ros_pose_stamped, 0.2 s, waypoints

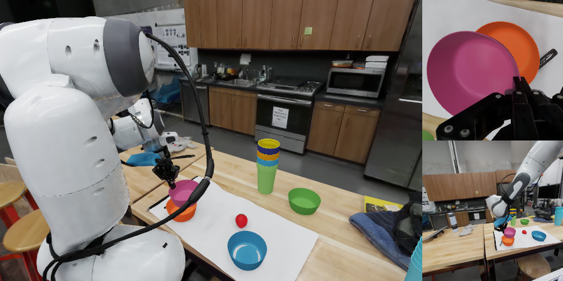R 384 210 121, 3 -27 -96, 0 96 -27, 2. Camera -135 -297 647, 77 48 -43, 51 -86 -4
pose: {position: {x: 0.3838, y: 0.2102, z: 0.1212}, orientation: {x: -0.003, y: 0.990, z: -0.138, w: 0.016}}
gripper: {position: 0.0023}

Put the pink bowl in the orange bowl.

pose: {position: {x: 0.3783, y: 0.2276, z: 0.1203}, orientation: {x: -0.003, y: 0.991, z: -0.130, w: -0.001}}
gripper: {position: 0.0000}
